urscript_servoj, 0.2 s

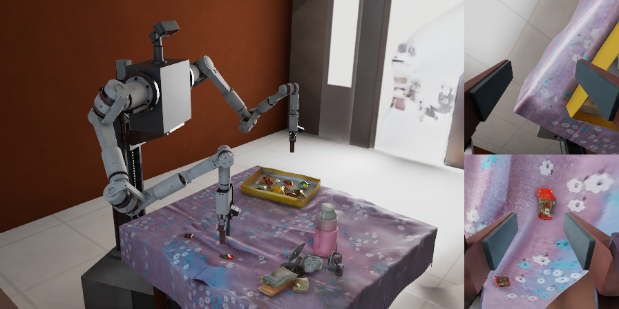R joints 141 -52 -120 -88 55 118 19, 461 -417 82, 0 0 -100, 11 -99 0, 49. L joints -121 -68 116 -107 -38 124 -50, 509 416 142, 0 1 -100, 23 -97 -1, 67. Camera 949 -1676 884, -32 88 -34, 94 34 0
servoj([2.4673, -0.9037, -2.1012, -1.5446, 0.9603, 2.0602, 0.3322]) # right
rq_move(94) # right
servoj([-2.1189, -1.1916, 2.0299, -1.8727, -0.6558, 2.1568, -0.8730]) # left
rq_move(37) # left

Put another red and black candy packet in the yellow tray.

servoj([2.4489, -0.8761, -2.0961, -1.5377, 0.9677, 2.0344, 0.3036]) # right
rq_move(92) # right
rq_move(34) # left
